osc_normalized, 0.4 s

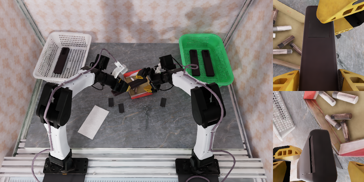R 404 -44 102, 15 78 -61, -38 -52 -76, 73. L 379 29 107, 5 -78 -62, -72 -46 52, 47. Camera -140 -20 981, 49 0 -87, 1 -100 0

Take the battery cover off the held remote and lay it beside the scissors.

[0.000, 0.000, 0.003, 0.005, 0.006, 0.004, 0.09, 0.002, 0.001, -0.001, 0.000, 0.000, 0.000, 0.98]
